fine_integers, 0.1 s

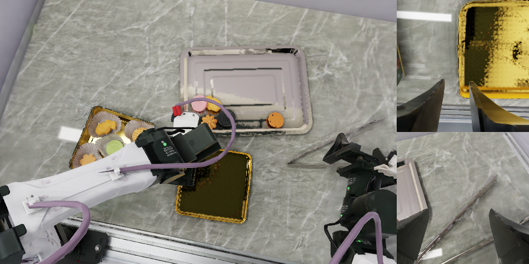R 340 -323 118, 97 -18 -18, -20 -98 -9, 83. L 203 70 61, 16 1 -99, 6 -100 0, 36. Camera 146 4 767, 23 5 -97, 20 -98 -1
33952,-32250,11772,23384,-3264,19747,8260,20276,7018,6120,-31297,-910,-2483,3569

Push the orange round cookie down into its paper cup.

33961,-32245,11790,23379,-3265,19755,8260,20073,6806,5066,-31226,-811,-2594,3456
